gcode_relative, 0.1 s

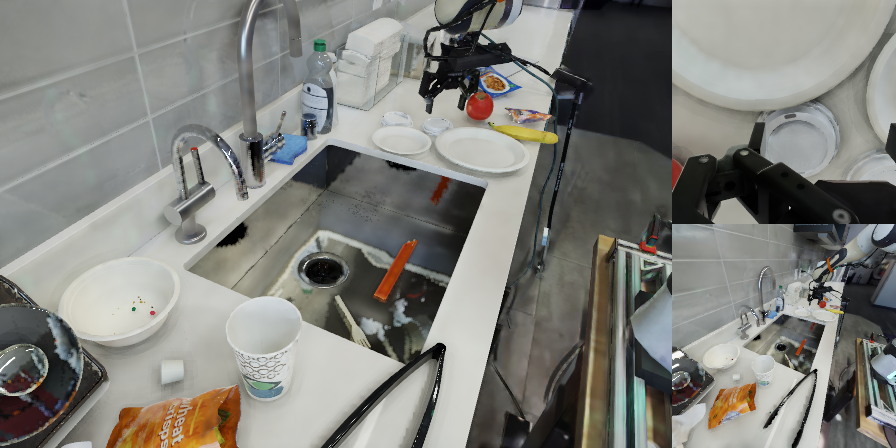R 517 -486 242, -2 -2 -100, 70 71 -3, 89. Camera 272 604 695, 35 -71 -61, -88 -48 6

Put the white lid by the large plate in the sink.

G91 G1 X0.4 Y-5.1 Z-0.6 A0.0 B-0.1 C0.5 S88.6
